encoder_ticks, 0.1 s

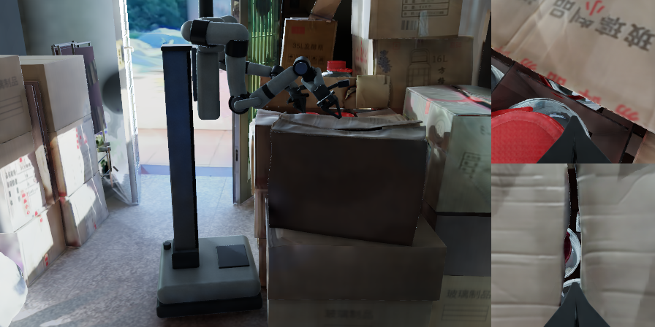R joints 8 -8 15 -137 -1 89 10, 514 -305 973, 58 -27 -77, -41 -91 1, 0. L joints -6 52 -21 -113 11 24 -50, 498 133 882, 24 -67 -70, -94 -34 0, 0. Torso joints 709. Base. Camera -58 -1870 1370, 12 93 -34, 99 -13 0
2134,1960,2219,495,2033,3062,2160,0,1984,2642,1810,760,2168,2316,1481,0,709,0,0,2048

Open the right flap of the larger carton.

2135,1958,2217,495,2026,3062,2153,0,1978,2604,1783,805,2121,2294,1470,0,709,0,0,2048
